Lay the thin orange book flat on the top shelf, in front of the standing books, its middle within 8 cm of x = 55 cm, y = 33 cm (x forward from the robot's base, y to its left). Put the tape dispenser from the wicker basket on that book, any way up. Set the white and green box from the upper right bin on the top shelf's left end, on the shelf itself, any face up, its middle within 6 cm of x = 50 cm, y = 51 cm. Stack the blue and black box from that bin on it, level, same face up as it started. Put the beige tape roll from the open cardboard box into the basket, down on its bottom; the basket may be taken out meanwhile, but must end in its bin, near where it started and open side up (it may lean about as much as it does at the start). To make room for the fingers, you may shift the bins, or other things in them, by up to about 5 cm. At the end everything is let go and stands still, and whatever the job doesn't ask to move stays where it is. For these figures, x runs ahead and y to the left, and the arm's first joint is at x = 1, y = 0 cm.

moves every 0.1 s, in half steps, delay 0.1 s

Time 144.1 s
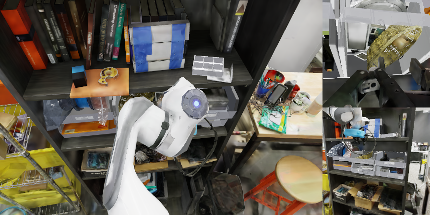C551 R499654378474576560404485477044e489618223

R537546533500490506500
R540548536500490506500
R543550539500490506500
R552554541502490504500
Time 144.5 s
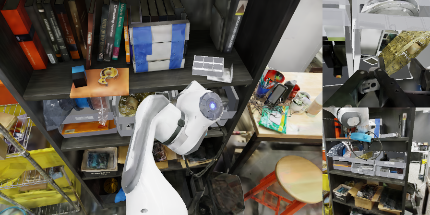C551 R508661381472576559404483477044e492615228

R542544537502490504500
R542546540502490504500
R545546543503490505500
R554548548503490505500
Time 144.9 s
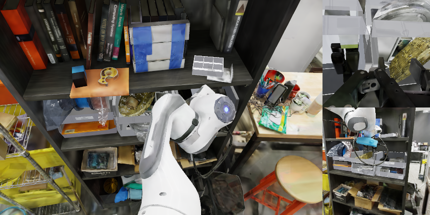C551 R518668383471576558405481477044e495613234

R544540547502490504500
R548542548502490504500
R547542550502492504500
R545540548503492503500
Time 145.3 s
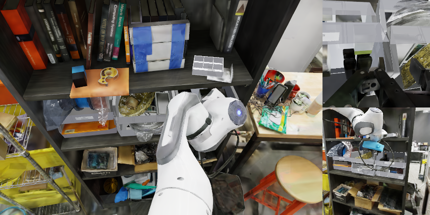C551 R527674386469575558405479476044e499611240

R541538544503492503500
R528530541503492503500
R523522537504492501500
R519516533504490501500
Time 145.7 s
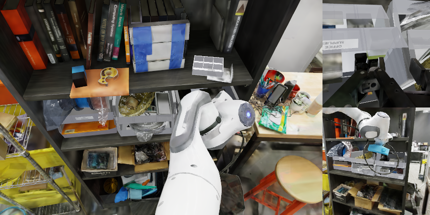C551 R534679389468575558405478477044e502611246

R514512529504490501500
R511510526506492502500
R507510525506492502500
R506510524504490501500
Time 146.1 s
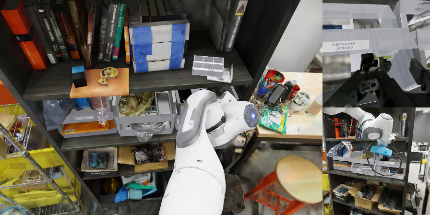C551 R539681390468574559405478476044e503610250

R506510524504490501500
R504510522503490503500
R498508523503492503500
R493506520503490503500
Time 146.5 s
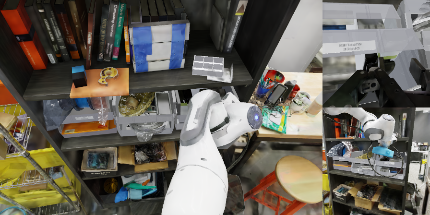C551 R542682391468573560405478476044e504610251

R488504519501490501500
R488504519501490501500
R487504518501490501500
R487504518501490501500
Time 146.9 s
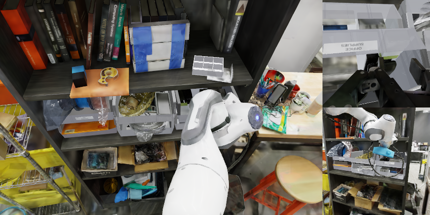C551 R542682391468573560405478476044e504610252

R488504516501492501500
R494504513
R496502507
hold
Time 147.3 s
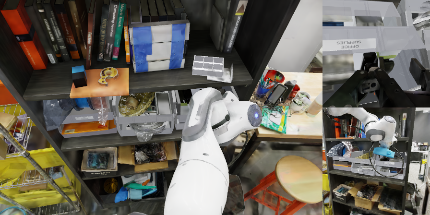C551 R540683393466573559406478473044e505610253

hold
R500496497
R498498496
R498498496
R498498496
R498498496
R498498496
R498498496
R498498496
R498500496
R498500496
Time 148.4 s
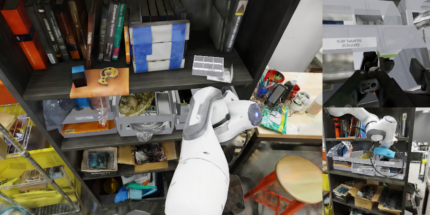C551 R541683394465573559407478472044e506610254

R498502496
R498502496
R498504496
R498504496
R497520516502502504500
R492536536503502508500
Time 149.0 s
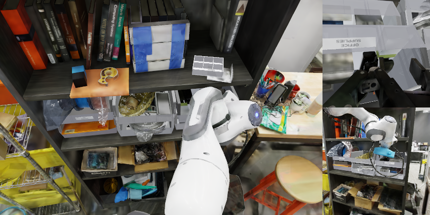C551 R540683394465572559407478472044e506610254

R489542557509502511500
R490548574512502511500
R496548580510504506500
R500544581507504504500
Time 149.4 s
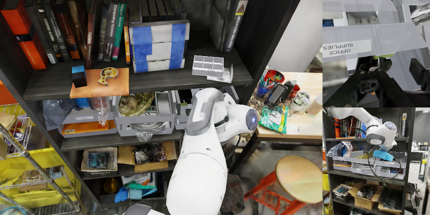C551 R536687398460567563409471472044e507610258

R503536575503502500500
R504530568498500496500
R506526556495498490500
R508526548491496489500
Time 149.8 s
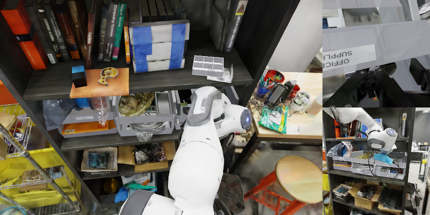C551 R534692405458565563409469471044e508611265

R509524541488496487500
R512522535482496487500
R509520532481498488500
R507518531480498490500
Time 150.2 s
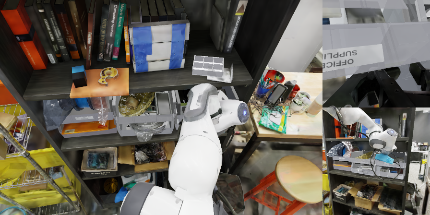C551 R534694408459570559409472470044e509612269

R504522522477496493500
R501526517476494494500
R502530515480496495500
R507532517486500495500
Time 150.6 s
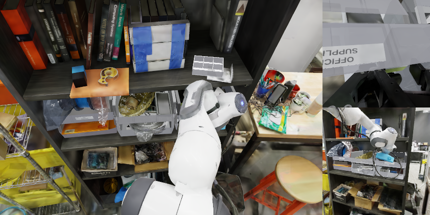C551 R534696408460576551409472470044e509612272

R508530518490502496500
R507528519494502498500
R517524523496502496500
R524524527496502496500
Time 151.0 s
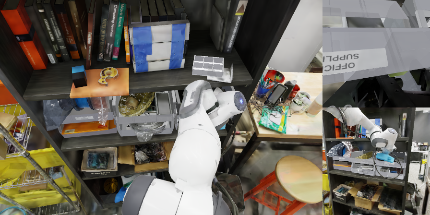C551 R534698408460577549409472470044e510613274

R533524526496502496500
R541524526496502496500
R548524524496502496500
R551524521494500498500
R552524520494500498500
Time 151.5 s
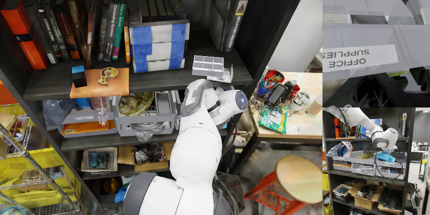C551 R536698409460577550409472471044e510613275

R552524520496500496500
R552524520496498496500
R552524520496498496500
R553524518497496495500
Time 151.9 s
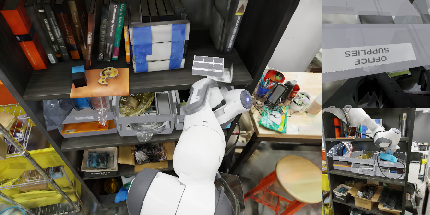C551 R540698410460577550408471472044e511614277

R553524518497496495500
R552524514497496495500
R553524513496498496500
R546524511496498496500
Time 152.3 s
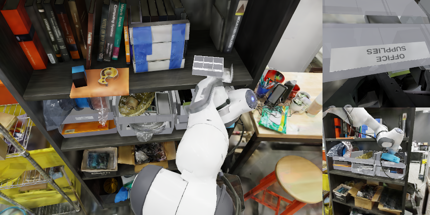C551 R545698410460577549409471471044e512615279

R541524515497498495500
R533512505502500494500
R520502496507500498500
R511488491513502501500
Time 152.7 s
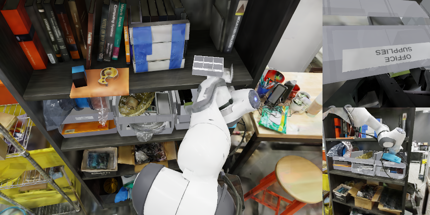C551 R546698410459577549409470471044e513615279

R503476487519504503500
R496460475521506500515
R491450462521508495515
R487444446516510488512
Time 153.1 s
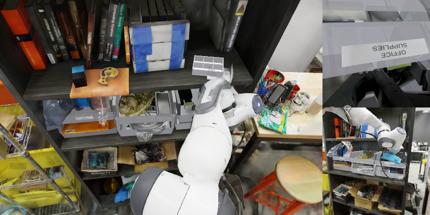C551 R546694409458572555409470470052e512614276

R483442434513510479500
R486450434508510473500
R492460440502510467500
R496478456500508476500
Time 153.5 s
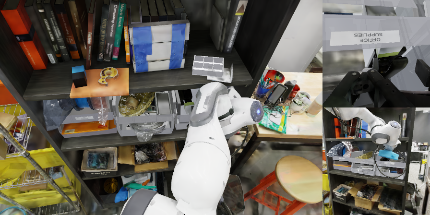C551 R545685402466571562406480472059e508611263

R500492473498508485500
R506504487498506490500
R511512497495506493500
R513512501497506495500
